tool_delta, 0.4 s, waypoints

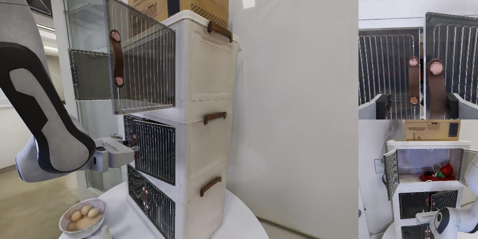R -188 213 520, 67 8 74, 74 1 -67, 64. Camera 629, 0 20 98, 100 -1 0

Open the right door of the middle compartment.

R499487471504499499499
